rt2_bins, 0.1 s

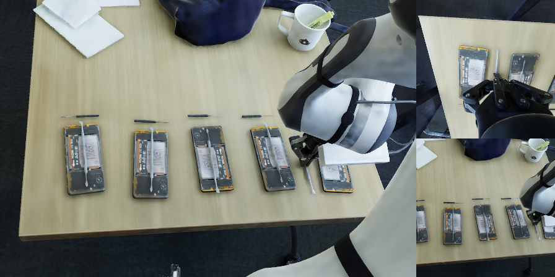R 463 -214 13, 0 1 -100, -8 100 1, 5. Camera -32 211 850, 53 -21 -82, -9 -98 19

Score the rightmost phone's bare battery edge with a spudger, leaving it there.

0 129 127 137 128 130 127 254
